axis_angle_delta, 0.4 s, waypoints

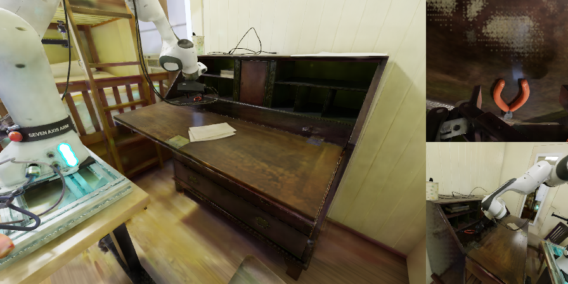R 703 78 24, 45 31 -84, -54 84 2, 88. Camera -74 -659 282, 69 54 -47, 61 -79 -2

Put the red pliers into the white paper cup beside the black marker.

position: 2.1 0.8 -1.0; rotation: -0.33 -0.59 0.74 1.7
